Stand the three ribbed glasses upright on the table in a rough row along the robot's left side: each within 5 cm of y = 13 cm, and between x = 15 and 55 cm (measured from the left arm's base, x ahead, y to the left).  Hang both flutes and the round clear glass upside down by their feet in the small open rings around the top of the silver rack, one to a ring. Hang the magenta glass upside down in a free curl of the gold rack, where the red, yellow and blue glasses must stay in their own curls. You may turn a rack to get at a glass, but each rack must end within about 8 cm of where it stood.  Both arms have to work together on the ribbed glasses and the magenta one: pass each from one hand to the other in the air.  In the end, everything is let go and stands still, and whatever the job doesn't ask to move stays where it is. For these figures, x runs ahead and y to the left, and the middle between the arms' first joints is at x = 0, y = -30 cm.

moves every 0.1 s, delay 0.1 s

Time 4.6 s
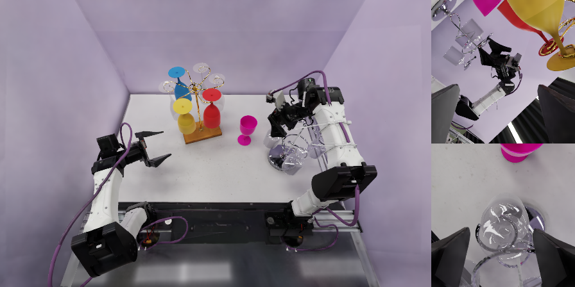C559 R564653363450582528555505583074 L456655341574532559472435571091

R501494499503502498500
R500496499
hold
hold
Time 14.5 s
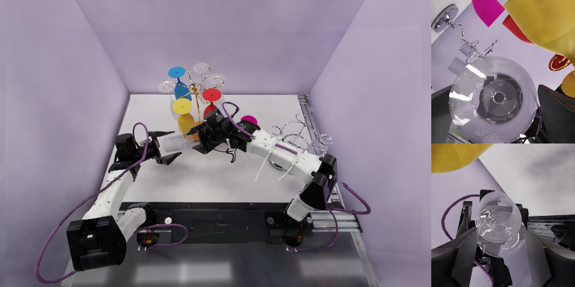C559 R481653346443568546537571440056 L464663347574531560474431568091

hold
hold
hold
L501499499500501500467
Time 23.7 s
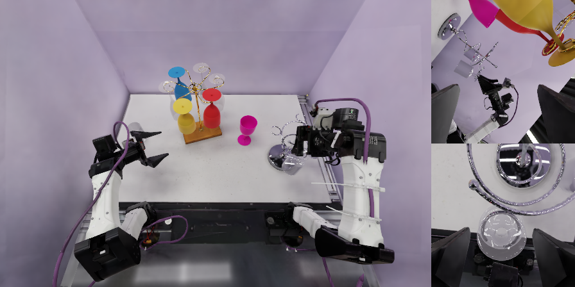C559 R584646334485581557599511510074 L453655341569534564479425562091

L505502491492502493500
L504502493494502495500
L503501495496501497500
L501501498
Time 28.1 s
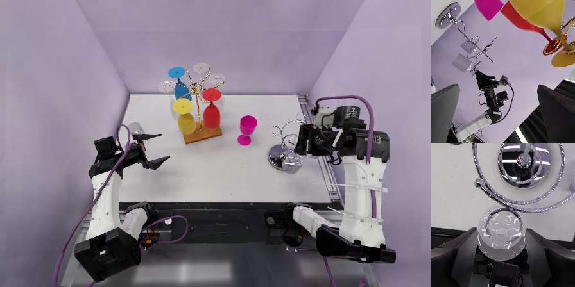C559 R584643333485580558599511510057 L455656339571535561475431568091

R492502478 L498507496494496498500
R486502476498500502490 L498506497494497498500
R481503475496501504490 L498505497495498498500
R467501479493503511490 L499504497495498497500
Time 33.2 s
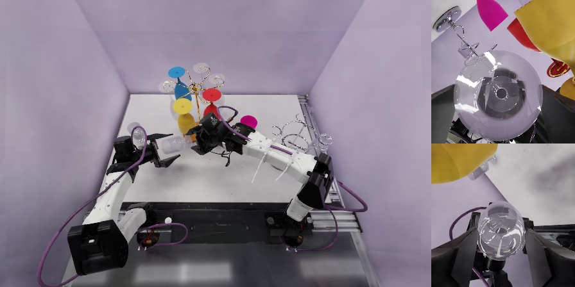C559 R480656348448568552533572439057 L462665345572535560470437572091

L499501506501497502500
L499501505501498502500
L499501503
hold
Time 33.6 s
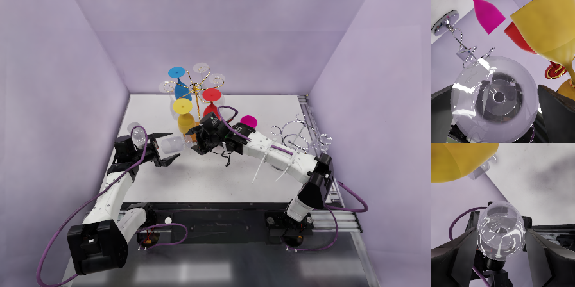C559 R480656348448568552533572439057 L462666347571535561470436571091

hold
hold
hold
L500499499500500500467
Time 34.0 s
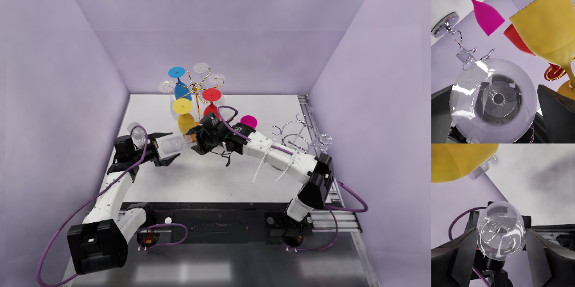C559 R480656348448568552533572439057 L462666347570536562470436571091

L500499500500500500467
L500499500500500500477
L500499500500500500492
L500499500500500500491
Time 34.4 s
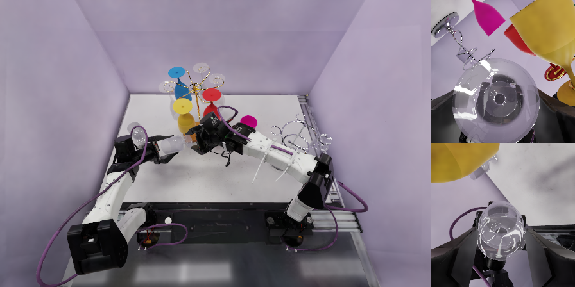C559 R480655348448568552533572440057 L462666347570536562470436571068

L500499500500500500491
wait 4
R500501499499500499519
R500501499499500499519
R500501499499500499516
L501498499
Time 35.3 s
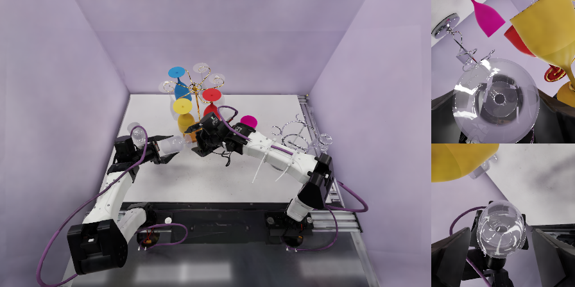C559 R479655348448568552533572439074 L461666347569537562470437571068

L501497499
L501497499
L501497500
R506494496 L501497499
R511487491501501500500 L501497499
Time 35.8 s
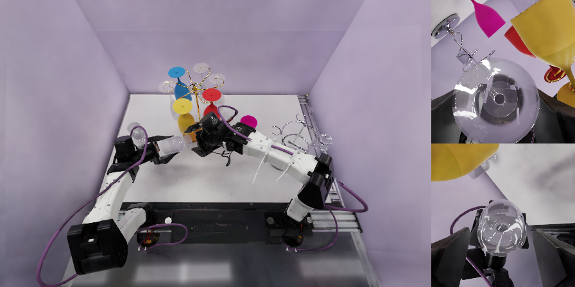C559 R480655347448568552533572439074 L461667347569537562470437571068

R522479485501500499500 L501497500
R531470480501499499500 L501497500
R548476482501496492500 L495500501504500504490
R560486487501493486500 L490503503508500509490
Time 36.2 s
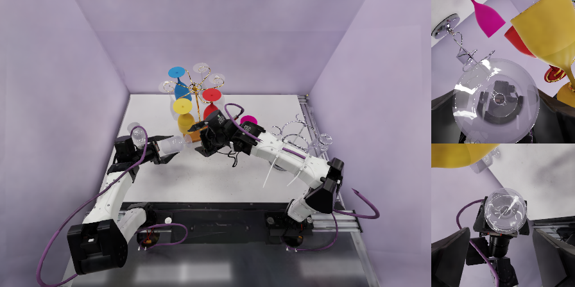C559 R487645342447566553533574441074 L461667347569537562470437571068

R573496492501489479500 L478508507514499519490
R583502496501487476500 L468513511519498527490
R587504492501485474500 L458517514522498536490
R588504488501483474500 L452519517524499543490
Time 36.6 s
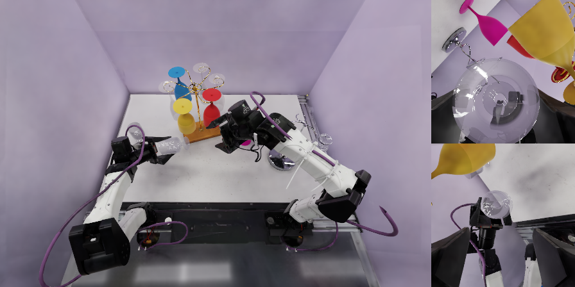C559 R506640344454571552545570445074 L456670348564539566480426564068

R587504485501481474500 L449518518524501548490
R587505485501481474500 L447519518523502551490
R586506485501481474500 L445519517520503554490
R585507484501481475500 L443519516517503555490
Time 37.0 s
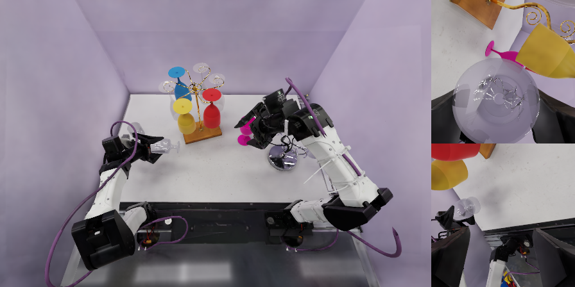C559 R533637344464578552564561453074 L442676352546546575513412546068

R585507485501481476500 L440518516514504556490
R584507485501481476500 L437517516511504557490
R583507487501481477500 L435516517509503558490
R581508488500480478500 L433514517508503559490
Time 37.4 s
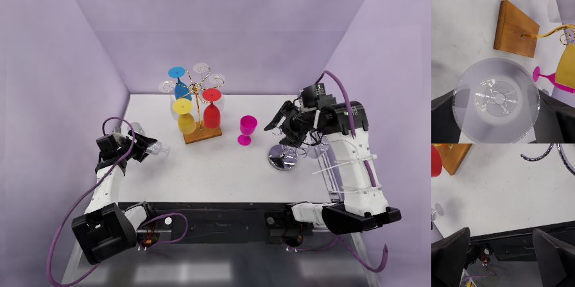C559 R564635343479582553581545462074 L425684356523556580560427534068

R580510492500481478500 L430509518507502559490
R579512495499481479500 L427506519506502560490
R577516504498481479500 L430504518505500557490
R577518513497482480500 L433503517504499553490
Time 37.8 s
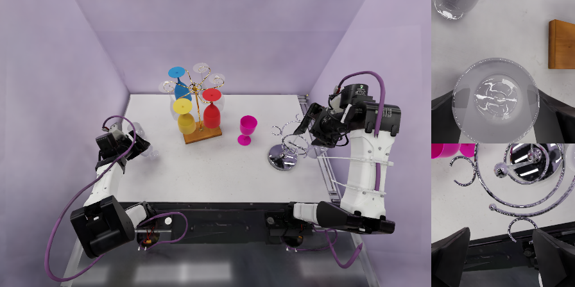C559 R587635341491584554590530469074 L411689358503560580587458528068

R569521524496485481500 L446510513503498542490
R562521532497487483500 L459519508502497531490
R548517533499490486500 L472523504502497520490
R541513530500493488500 L480519503503497514490
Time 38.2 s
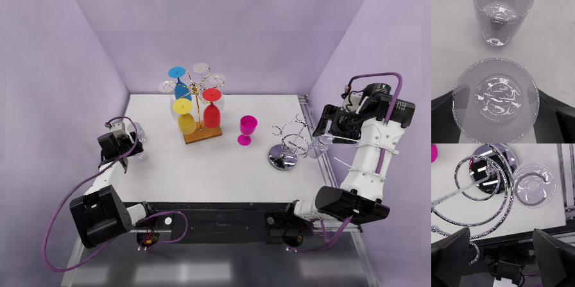C559 R606640346498587550596515478074 L399694361485557581596490526068

R529508521501496491500 L484509505504497511490
R519506514501497494500 L485504506505497509490
R513505509500499496500 L487504503503496507490
R510506507 L488504501502496506490
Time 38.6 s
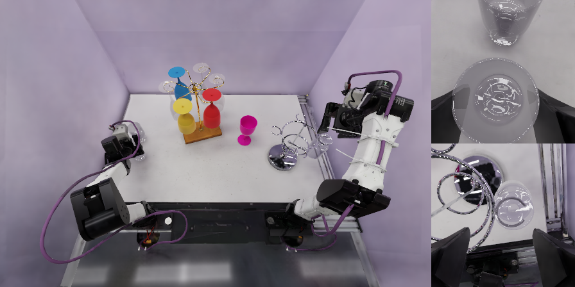C559 R612641351502586551598508483074 L397698362482554582597495525068

R510506507 L491504499501496505490
R509506507 L491504498500496505490
R508506506 L491504497500496504490
R506505504 L491504497500496504490
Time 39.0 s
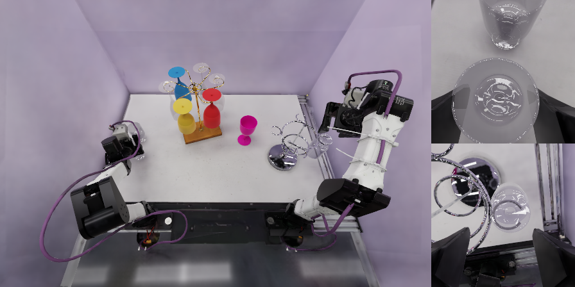C559 R613642351503586551598506483074 L396698363481553582597496525068

R503503502 L492503498500497503490
L494503498499498503490
L497503498
L499503498
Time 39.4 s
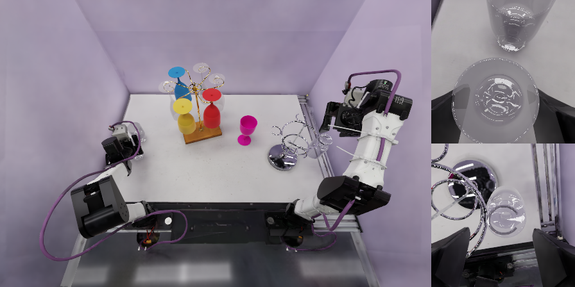C559 R615642352504586551598505483074 L394698363477552582596499528068

R499501499 L500503498
L501503498
L501503498
L501503498
L501503498
L502503498
L502503498
L501503498
L501503498
R500508501501496499500 L501503498499500499524
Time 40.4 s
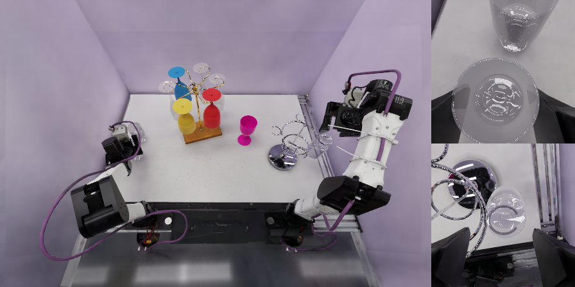C559 R615642352504586551598505483074 L394698363476552582596500528068

R502515503502492499500 L501503498499500499524
R502521504503490498500 L503494491500500499520
R502516505506490497500 L504483486501500500500
R500509506508492497500 L508471474
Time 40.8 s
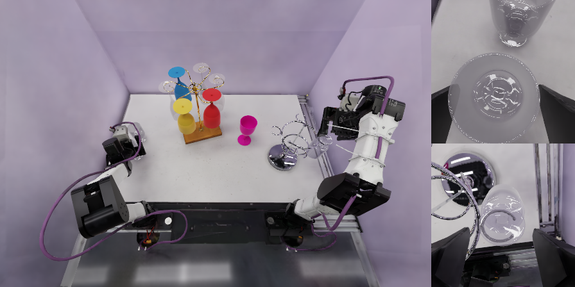C559 R616651352501588547599505488074 L395699360477554581596500528091

R499504506509494497500 L509461466
R499499506508496498500 L517464463501499489500
R498496505506497499500 L525474463498498478500
R498493505506498499500 L537484471496499462500
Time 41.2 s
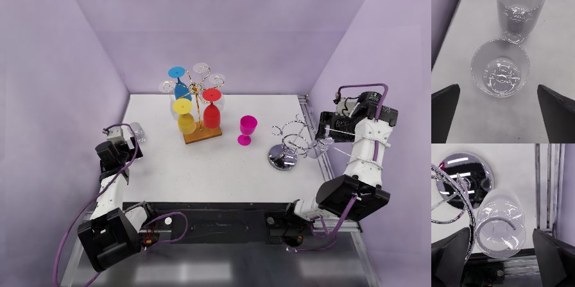C559 R616654352501587550600504492074 L396687352474549583595499530091

R498493503505498499500 L545480480497498452500
R498494503505499500500 L551473487499497446500
R497494502504499500500 L556469490500496444500
R497494501504499500500 L558465492499496442500
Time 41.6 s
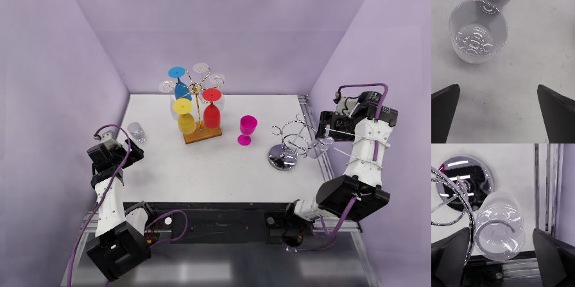C559 R616653353501586552600503492074 L409685344496560580584459535091

R497496500 L558462493499496442500
R498498500 L556459495497495442500
L555458495495495442500
L554456495492496442500
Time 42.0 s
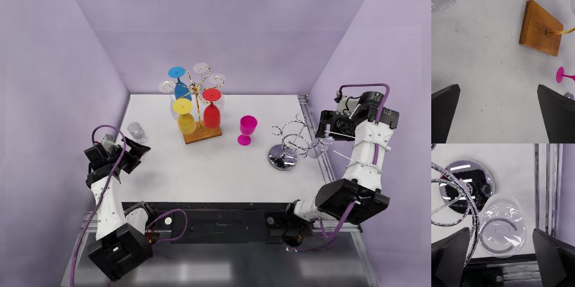C559 R615652353501584554600503493074 L423680342518560578557429541091

R501502500 L553453496490496443500
R501502500 L552452495487497444500
R501502500 L552451495485499445500
L548451494483500448500
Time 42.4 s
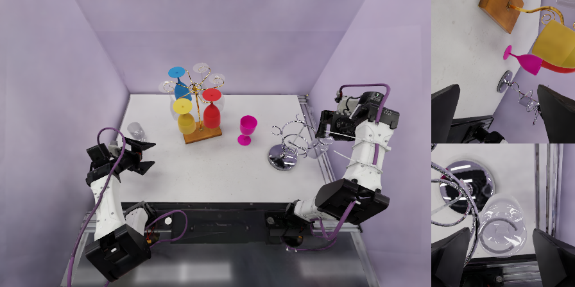C559 R615652353501584554600504493074 L438673340542553574514416553091

L543452494481501451500
L534457494483502459500
L527461495486502467500
L517468497492502477500
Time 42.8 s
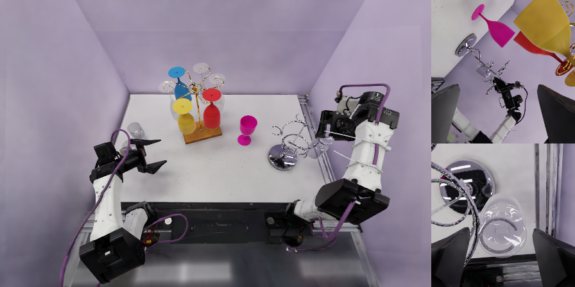C559 R615652353501584554600504493074 L450665338561544566480428567091

L512473498496502485500
L507476498500502490500
L506478499502503493500
L506479498503503495500
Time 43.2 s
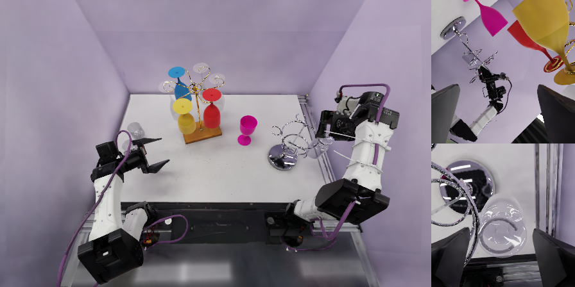C559 R615652353501584554600504493074 L452663338566541563471437572091

L505480499503503496500
L505482499503503497500
L503487498502502498500
L502494498
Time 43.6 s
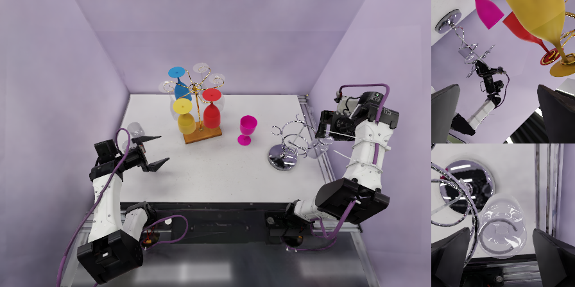C559 R616652353500584554600504493074 L453658338568537563471435570091

L501499498
hold
hold
hold
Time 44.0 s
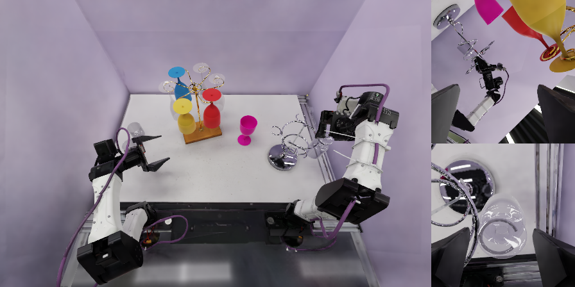C559 R616652353500584554600504493074 L454657338569537562470436571091

hold
hold
R500500500500500500471
R500500500500500500471
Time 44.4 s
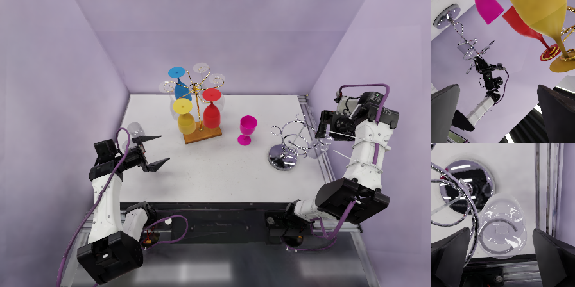C559 R616652353500584554600504493071 L454657337569537562470436571091

R500500500500500500479
R501501499499501499490
R501501499499501499490
R501501499499501499490
